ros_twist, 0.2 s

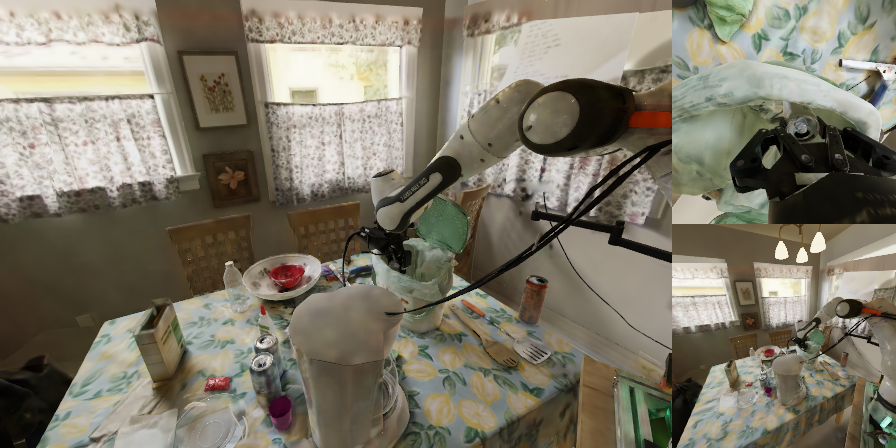R 640 -257 166, -5 -17 -98, 94 -33 1, 57. Camera 226 477 663, 64 -68 -36, -75 -66 -7

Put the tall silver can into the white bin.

twist: {linear: {x: 0.000, y: 0.000, z: 0.000}, angular: {x: 0.02, y: 0.01, z: -0.01}}
gripper: {position: 0.067}
